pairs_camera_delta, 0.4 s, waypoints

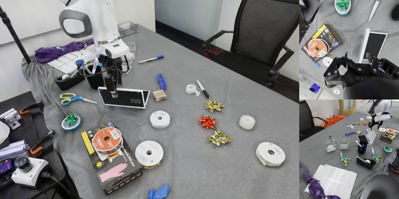R -128 -35 765, 6 81 59, 12 -59 80, 76. Camera 611, -6 -74 -67

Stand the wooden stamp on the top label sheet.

position x=+127 y=-60 z=+36 rotation rx=+1.9 ry=-14.1 rz=-10.6 grip=-7
